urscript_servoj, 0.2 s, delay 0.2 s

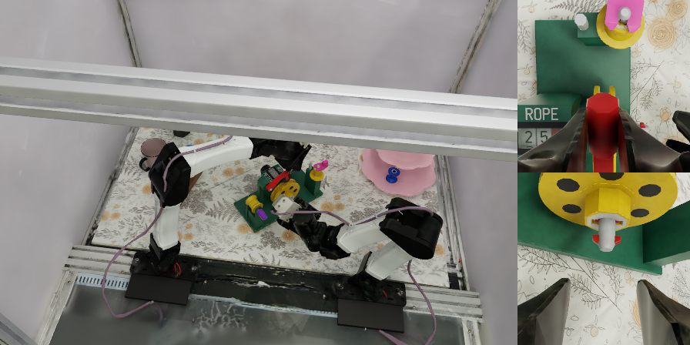R joints 70 74 15 32 40 -21, 207 -76 86, 84 43 -34, 54 -59 60, 46. L joints -50 102 90 -33 1 -2, 300 -60 195, 46 -54 -71, -76 -65 0, 18. Camera -585 -59 1262, 62 8 -78, 13 -99 0
servoj([1.2238, 1.2845, 0.2627, 0.5573, 0.6964, -0.3737]) # right
rq_move(120) # right
servoj([-0.8795, 1.7811, 1.5705, -0.5807, 0.0128, -0.0372]) # left
rq_move(202) # left

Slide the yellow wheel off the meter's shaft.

servoj([1.1800, 1.3740, 0.2860, 0.6789, 0.6497, -0.3902]) # right
rq_move(116) # right
rq_move(255) # left
